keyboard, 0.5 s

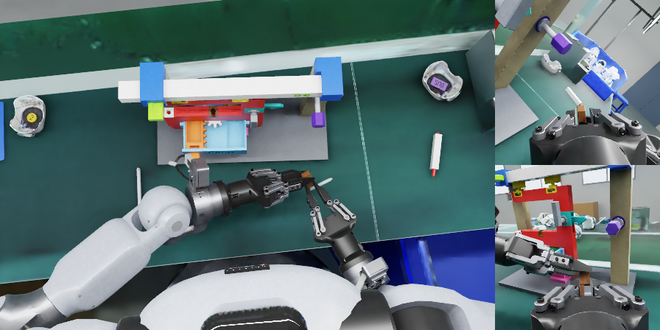R 126 1154 156, -45 23 86, 89 6 45, 16. L 120 1143 170, 94 24 26, 35 -69 -63, 21. Camera 1273, 0 99 17, 100 0 0

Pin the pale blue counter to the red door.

R> x16 L> a1 w1 x21
